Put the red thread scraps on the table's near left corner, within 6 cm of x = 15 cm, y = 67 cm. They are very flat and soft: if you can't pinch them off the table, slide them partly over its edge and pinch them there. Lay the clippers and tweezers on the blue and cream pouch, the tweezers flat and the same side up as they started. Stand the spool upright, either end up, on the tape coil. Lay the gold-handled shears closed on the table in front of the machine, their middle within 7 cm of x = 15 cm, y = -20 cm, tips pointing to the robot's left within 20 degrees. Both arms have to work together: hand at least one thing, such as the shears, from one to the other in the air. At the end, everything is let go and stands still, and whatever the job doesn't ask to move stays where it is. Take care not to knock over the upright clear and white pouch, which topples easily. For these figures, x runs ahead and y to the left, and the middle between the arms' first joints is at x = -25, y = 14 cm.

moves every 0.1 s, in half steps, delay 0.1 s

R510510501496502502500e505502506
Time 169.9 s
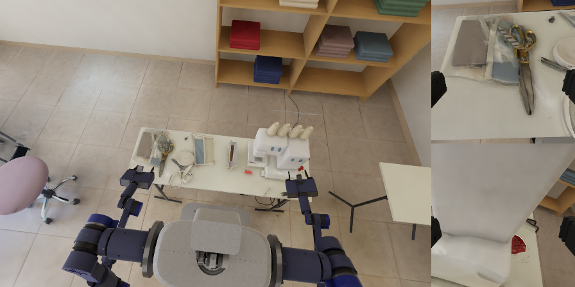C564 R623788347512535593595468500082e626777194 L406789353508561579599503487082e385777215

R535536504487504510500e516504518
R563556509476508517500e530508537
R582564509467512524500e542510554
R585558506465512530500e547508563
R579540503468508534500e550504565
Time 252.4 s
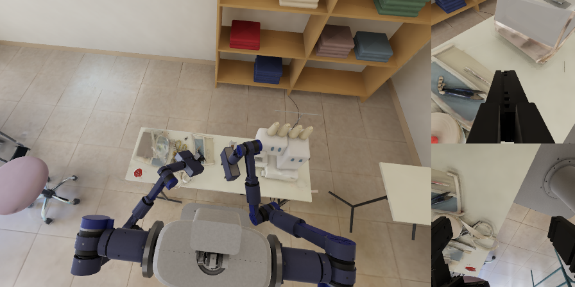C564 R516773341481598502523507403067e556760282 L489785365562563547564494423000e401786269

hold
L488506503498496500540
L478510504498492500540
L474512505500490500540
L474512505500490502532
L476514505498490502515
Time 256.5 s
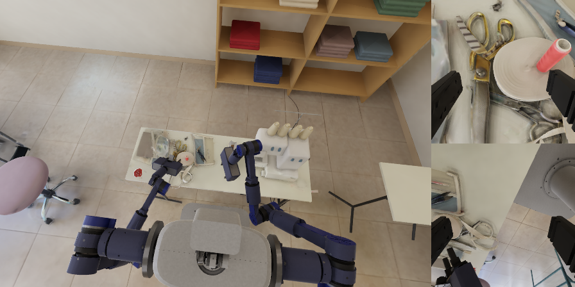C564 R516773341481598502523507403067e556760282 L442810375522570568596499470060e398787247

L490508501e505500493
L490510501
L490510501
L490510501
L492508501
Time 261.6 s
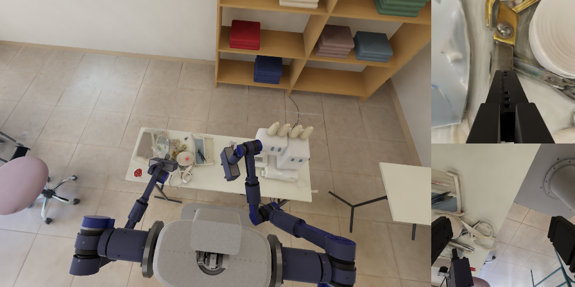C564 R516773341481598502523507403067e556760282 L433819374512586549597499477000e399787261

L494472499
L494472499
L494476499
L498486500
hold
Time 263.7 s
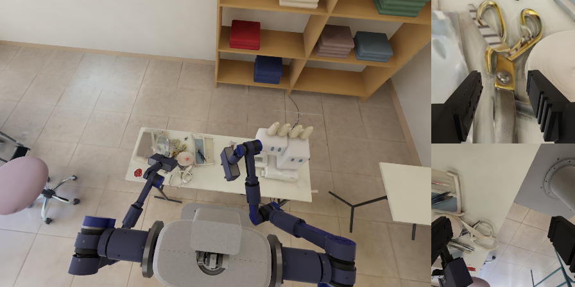C564 R516773341481598502523507403067e556760282 L435817383525570566594498466031e392787253

L502506504504502500500
L503504506
L500504504504502498500
L502504504
L502506504504502500500
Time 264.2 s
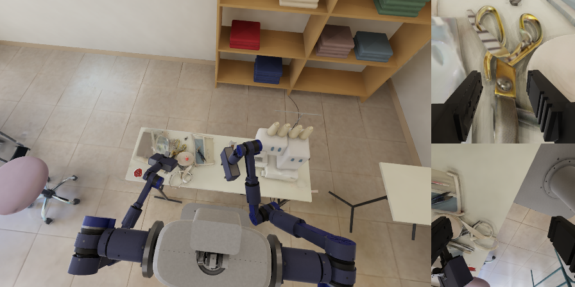C564 R516773341481598502523507403067e556760282 L436818384527568568594498465031e391787252

L503502506
L500504504504502500500
L502504504504504498500
L502504504504502498500
L500502504504502500500
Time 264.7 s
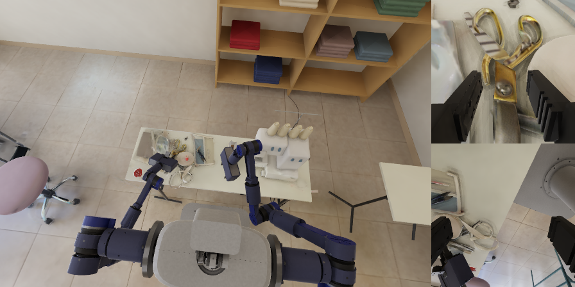C564 R516773341481598502523507403067e556760282 L436819386530565570593498462031e390787251

L502504504504502500500
hold
hold
hold
hold
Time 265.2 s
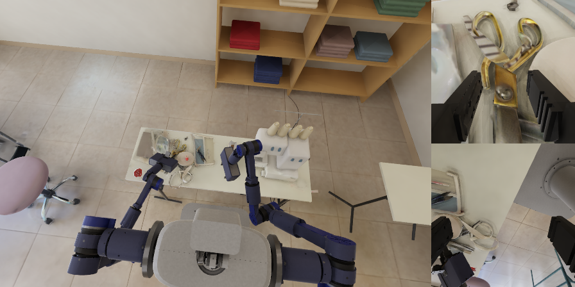C564 R516773341481598502523507403067e556760282 L436820386530563571592499462031e390787251

L500506498
L498510498
L498510498
L500510500
L500510500
L500506498
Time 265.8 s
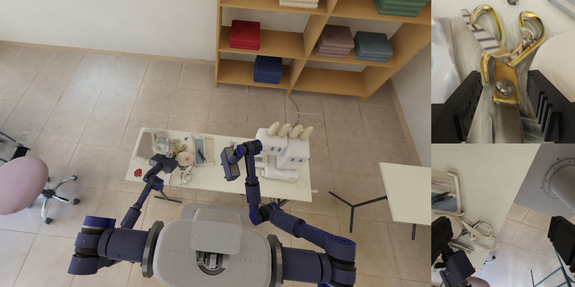C564 R516773341481598502523507403067e556760282 L436822386530563571592499462031e390787250

L500506498
L500506500
L500504500
L500504500
L500506500
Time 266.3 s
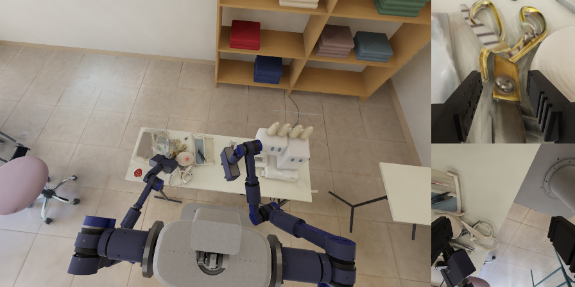C564 R516773341481598502523507403067e556760282 L436824386530563571592499462031e389787250

L500506500
L500506500
L500506500
L500506500
L500506500
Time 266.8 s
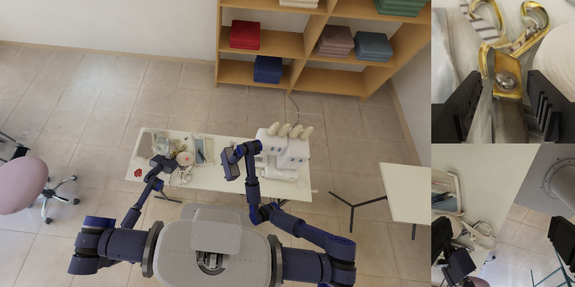C564 R516773341481598502523507403067e556760282 L436825386530563571592499462031e389787250

L500506500
L500504500
L500502500500500500469
L500500500500500500469
L500500500500500500480
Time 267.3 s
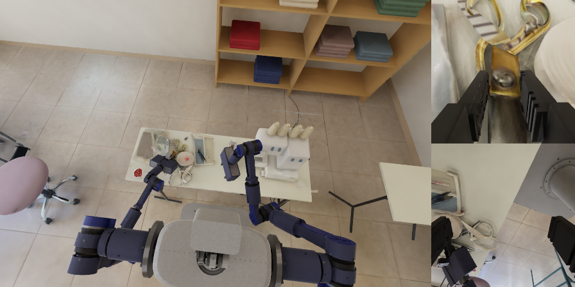C564 R516773341481598502523507403067e556760282 L436826386530563571592499462021e389787250

L500500500500500500480
L500500500500500500480
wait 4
L500488500
L498476500
L498480500
L498492500
hold
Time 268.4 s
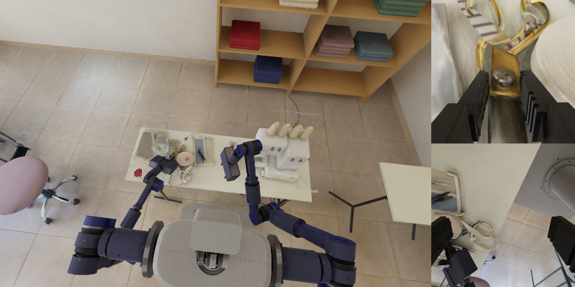C564 R516773341481598502523507403067e556760282 L436825384530565570592499462021e389786250

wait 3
L498482504e499500506
L495442507e490500517
L490400503500502500490e481498526
L490384497500504500490e477498531
L491394491e479496529
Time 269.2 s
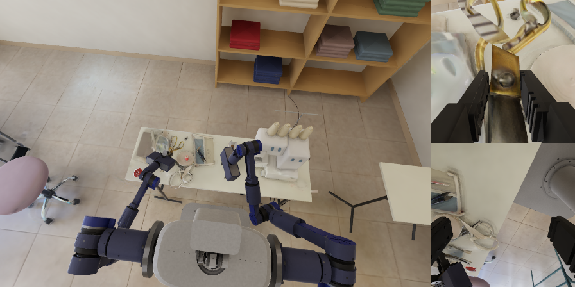C564 R516773341481598502523507403067e556760282 L433807384531565570592499461021e387786253

L495430491502504500490e486498518
L498474496e495498507
hold
hold
hold
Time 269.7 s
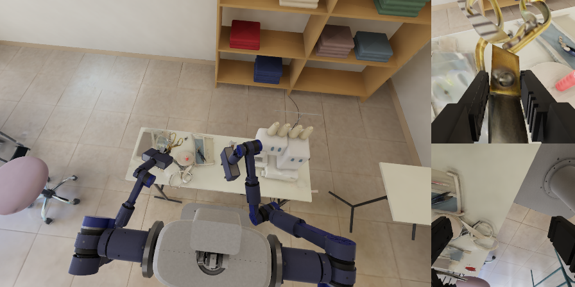C564 R516773341481598502523507403067e556760282 L433798383532564569591499459021e385786259

hold
L530494497500506498490e505500509
L607476484500524496490e512500535
L693454462501548494490e521498564
L745438428501564492490e528494585
L755434388502572496490e533488595
L731444359504576502490e535482595
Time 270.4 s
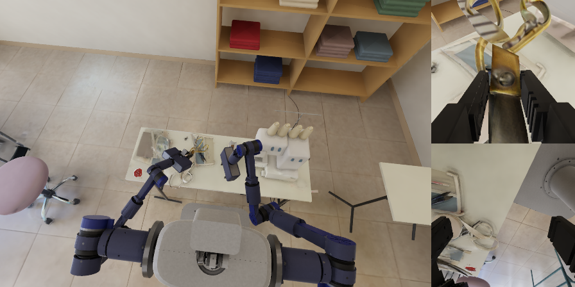C564 R516773341481598502523507403067e556760282 L483786367562562547563496422021e389784272

L684462348503570506490e532478585
L628478369503556506490e526480569
L567490418502534504490e515486541
L523498471500512502490e506494515
L504498498
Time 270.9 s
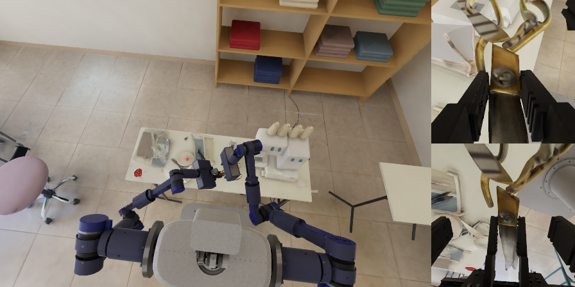C564 R516773341481598502523507403067e556760282 L513781339574564518524498403021e395781288

hold
hold
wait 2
R500524502e505512489
R500572500500502500500e516532466
R502580496e518536462
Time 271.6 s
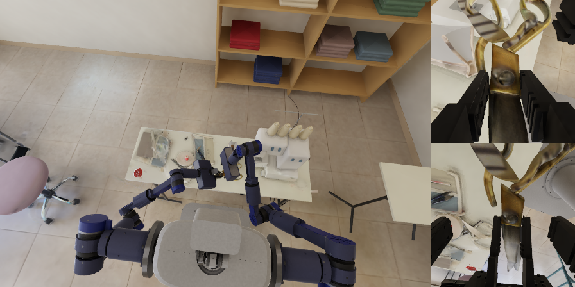C564 R516778342481598503522508403067e557762280 L513781339574565518524499403021e395780288

R501542494e510518479
R500508498
hold
hold
hold
R500500500500502500460
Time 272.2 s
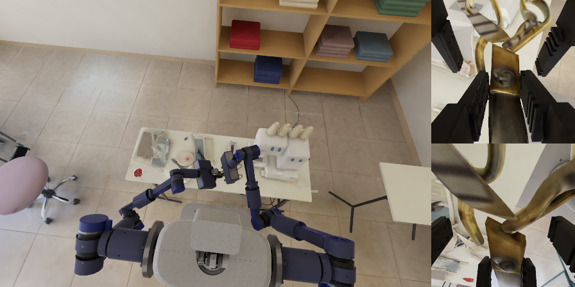C564 R517785341482598502521506403067e559766276 L513781339574565518524499403021e395780288

R500500500500502500460
R500500500500500500460
R500500500500500500464
R500500500500500500470
R500500500500500500470
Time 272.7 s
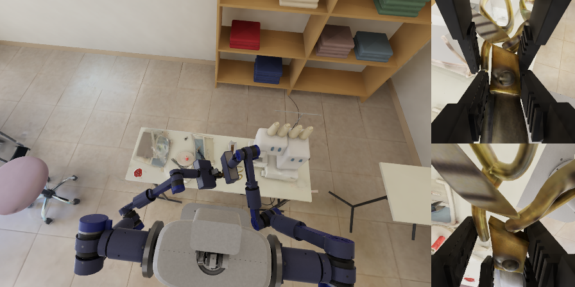C564 R517785341482598503521507402032e559766276 L513781339574564518524499403021e395780288

R500502500500500500470
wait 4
L500500500500500500526
L500500500500500500526
L500500500500500500519
hold
hold
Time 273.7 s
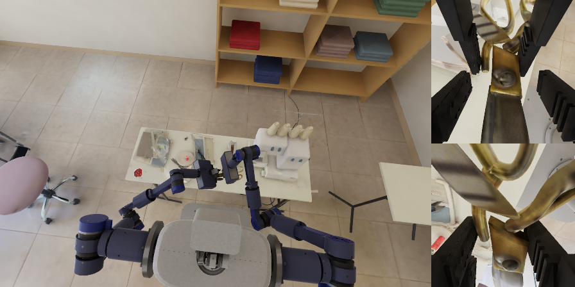C564 R517785341482598503521506402032e559766276 L513781339574564518524499403046e395780289

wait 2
L492492497
L483484496
L481482496
L481482494
L479482494
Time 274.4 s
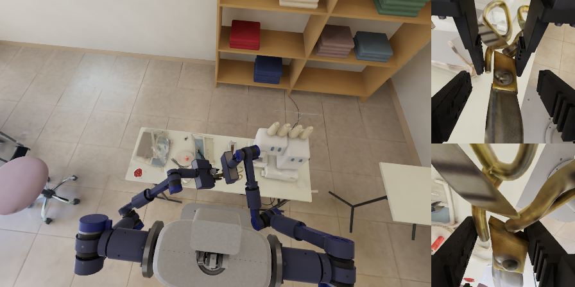C564 R517785341482598502521506402032e559766276 L510776338575564518524500403046e394780289

L479482496
L490492499
hold
hold
hold
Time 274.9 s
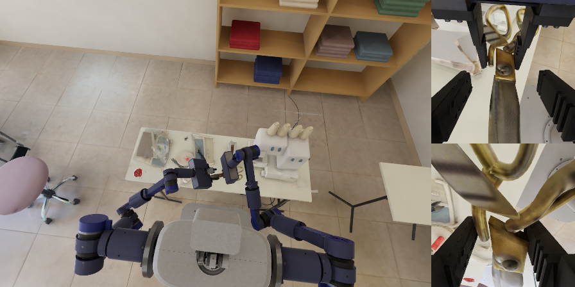C564 R517785341482598502521506402032e562768276 L508774338575564518524500403046e393780289

R537504486498512496490e522514497
R615514453491536489490e575542489
R665518425486550483490e613558483
R633514432490538485490e595544483
R557506469497514492490e543518491
R511500495
